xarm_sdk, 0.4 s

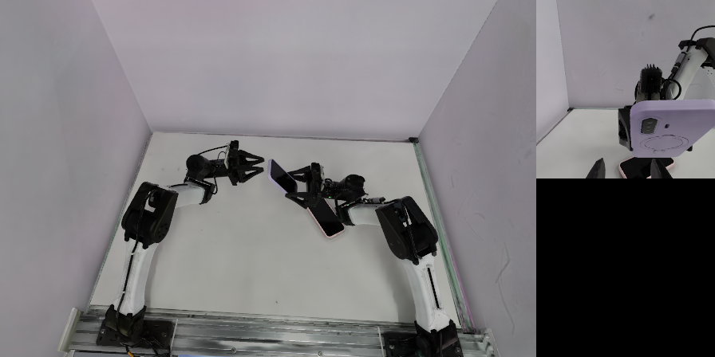R 414 -22 186, 0 99 16, -100 0 3, 75. L 457 73 226, 2 -99 17, -100 -2 1, 35. Camera -117 17 992, 56 3 -83, 5 -100 0
right.set_servo_cartesian([413.6, -21.9, 185.9, 10.1, 80.6, 100.3])
right.set_gripper_position(675)
left.set_servo_cartesian([456.7, 73.1, 226.1, 4.8, -80.2, 86.2])
left.set_gripper_position(316)

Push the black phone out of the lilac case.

right.set_gripper_position(307)
left.set_servo_cartesian([460.3, 58.1, 232.5, 5.9, -80.3, 84.7])
left.set_gripper_position(313)
